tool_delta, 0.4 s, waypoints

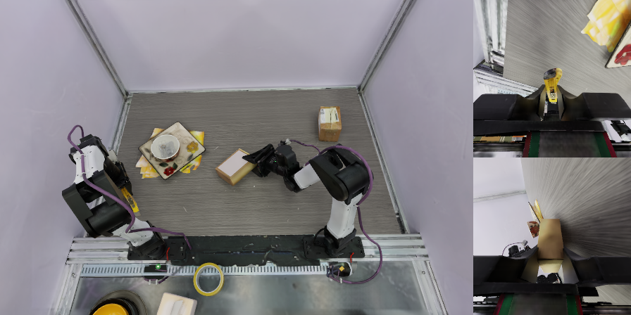R 17 899 504, -67 42 61, 29 91 -30, 42. L -429 860 360, -1 100 1, 85 0 52, 24. Camera 944, -3 86 50, 100 3 0

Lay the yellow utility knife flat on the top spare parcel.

R500501494501501498522 L497545470500496522476
